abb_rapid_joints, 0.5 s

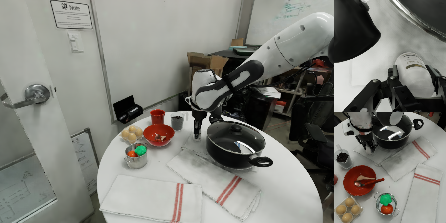R joints -13 74 1 -59 -5 134 -26, 735 -157 34, -1 -3 -100, -29 96 -3, 40. Camera 454 509 533, 51 -73 -46, -81 -58 1
MoveAbsJ [-12.8,73.7,1.2,-59.3,-4.8,133.7,-26.2], vmax, fine, tool0;
g_MoveTo 40.2;

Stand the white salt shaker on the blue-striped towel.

MoveAbsJ [-13.3,75.8,1.7,-56.0,-3.0,132.6,-28.2], vmax, fine, tool0;
g_MoveTo 0.5;
